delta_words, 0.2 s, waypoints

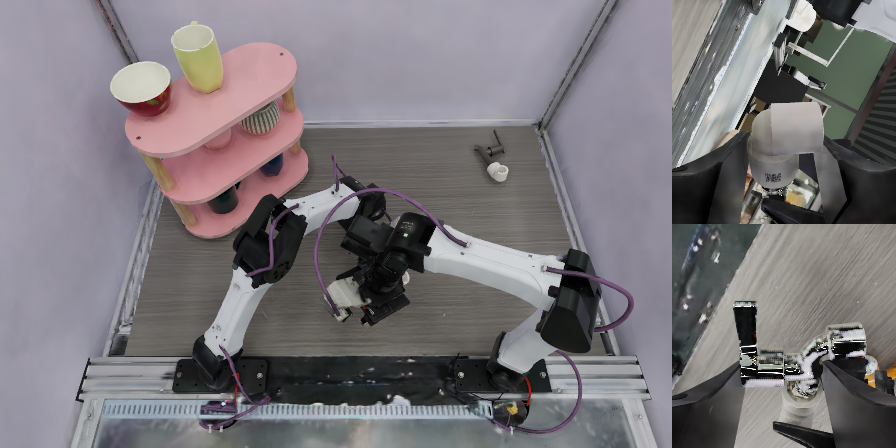R 63 829 318, -30 94 -17, -57 -4 82, 60. L 103 852 361, 64 31 -70, 46 -89 3, 49. Camera 991, -2 86 52, 100 2 0

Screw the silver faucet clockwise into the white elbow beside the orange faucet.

R right 11 down 2 away 4 tipaway 1 ccw 1 tipleft 1 close 41 L right 0 tipaway 0 close 44
